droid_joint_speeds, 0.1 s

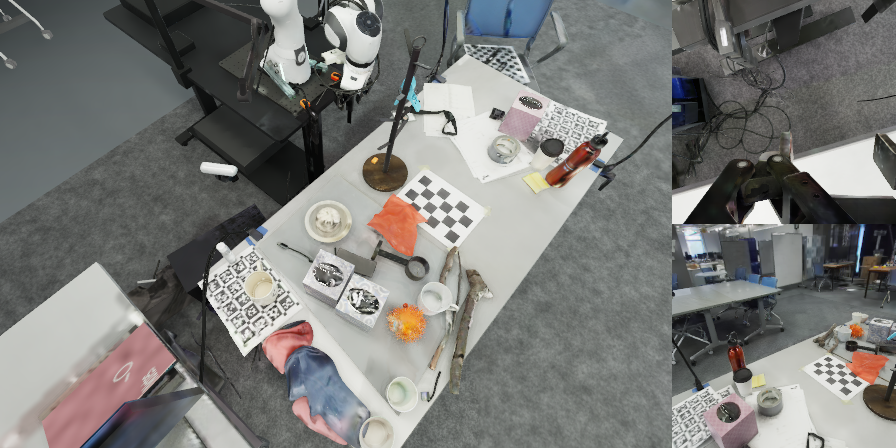R joints 31 -6 -43 -154 -3 137 13, 343 -63 172, -21 8 -97, 36 93 0, 63. Camera 896 -793 1028, -29 35 -89, 76 64 0

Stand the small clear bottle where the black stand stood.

[0.00, 0.05, 0.00, 0.01, 0.02, 0.00, -0.06, 0.27]
